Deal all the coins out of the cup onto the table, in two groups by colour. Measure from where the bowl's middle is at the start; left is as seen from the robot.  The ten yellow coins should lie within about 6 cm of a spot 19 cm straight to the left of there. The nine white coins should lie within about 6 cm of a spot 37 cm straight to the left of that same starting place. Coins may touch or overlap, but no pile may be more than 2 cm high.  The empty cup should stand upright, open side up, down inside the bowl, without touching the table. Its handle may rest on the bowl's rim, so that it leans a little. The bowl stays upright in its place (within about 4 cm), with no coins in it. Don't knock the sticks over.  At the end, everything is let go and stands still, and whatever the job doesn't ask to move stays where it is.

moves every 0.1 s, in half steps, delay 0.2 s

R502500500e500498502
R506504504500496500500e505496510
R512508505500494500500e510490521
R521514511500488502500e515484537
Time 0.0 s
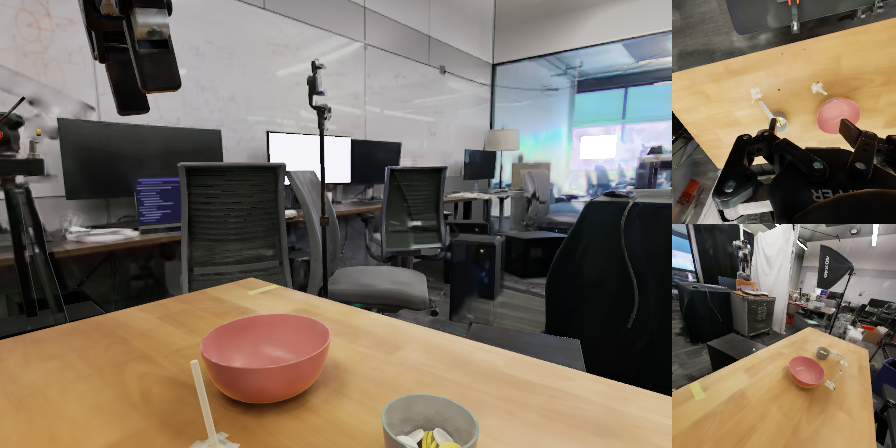C507 R470491318515599507442503581084e362401248

R531522514502484502500e524478552
R543528517502480502500e533472568
R555534518502478502500e546470579
R566540519502474502500e558468586
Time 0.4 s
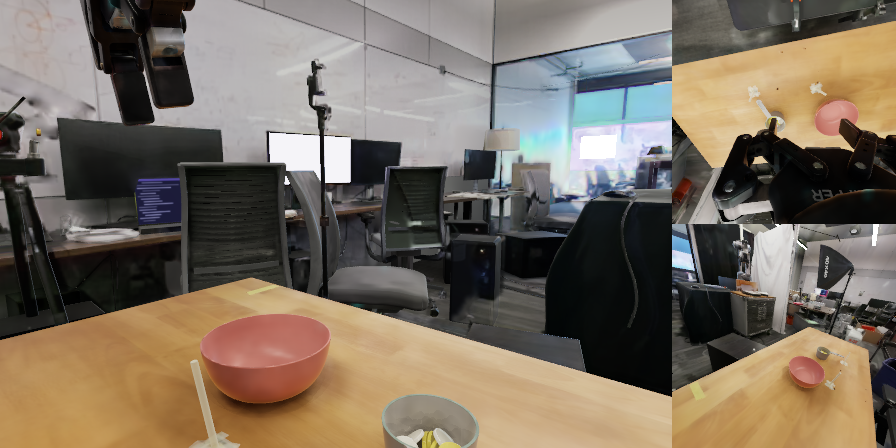C507 R471494319514599509438502578084e363400252

R572548519504472502500e573468591
R578558518506470502500e585472590
R581566516508470501500e599476587
R585572514508470499500e610480580
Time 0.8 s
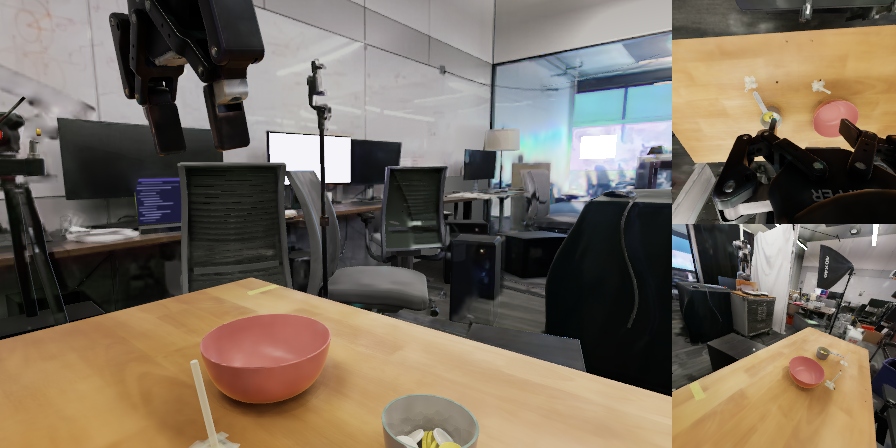C507 R478500321512599512429500570084e370396262

R589578512510470499500e620488573
R589584508512470497500e627494563
R588588504514472495500e632500550
R586590500514474495500e635508536
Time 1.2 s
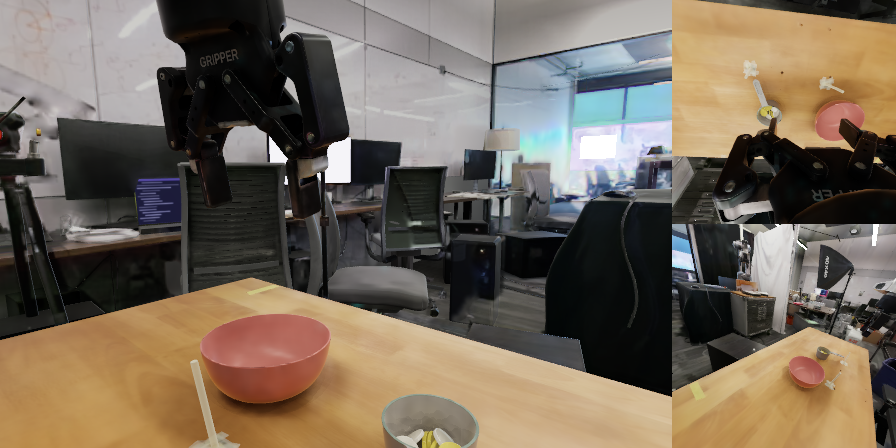C507 R488511322510598518419498559084e383394272

R582590494514476493500e634514524
R578588492516478493500e631520512
R574584491515480491500e625526503
R567580485513484491500e616528493
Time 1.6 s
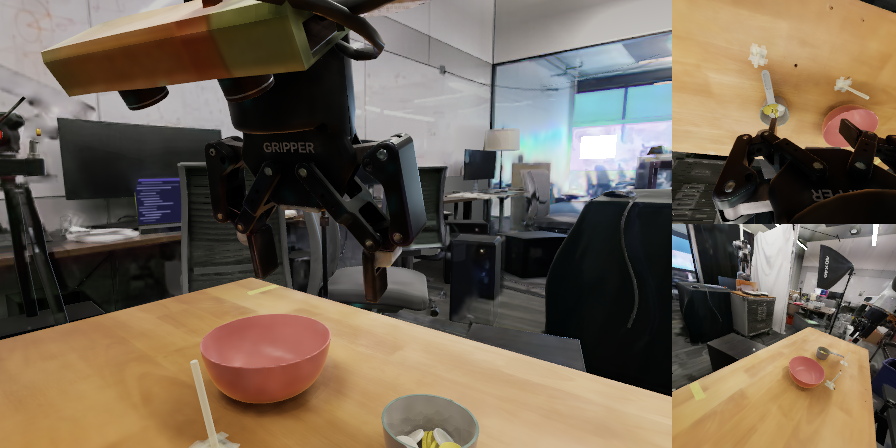C507 R498524320510596525412496548084e399394277

R563574481513486489500e607532484
R557568484513488489500e598532475
R551558486511490489500e586532472
R543550489509494489500e574530470
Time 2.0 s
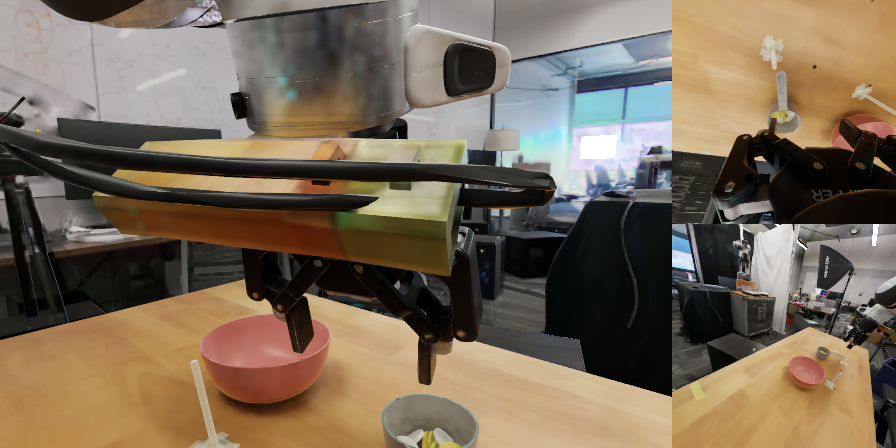C507 R506537316511594532409497540084e416398277

R538540493509494491500e560526474
R530528498507496491500e546522477
R526516500506498494500e533516484
R522506502504498494500e519510489
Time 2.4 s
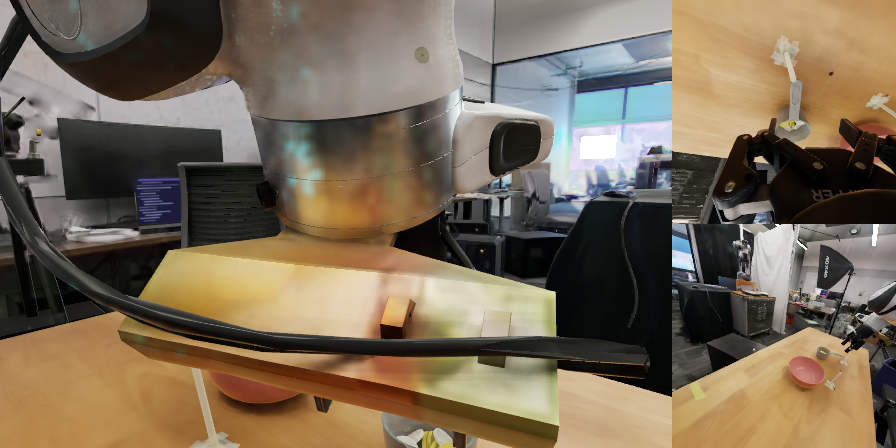C507 R509544314513593536407498538084e425401274

R518500505504498496500
R514496505
R514494503
R512494503
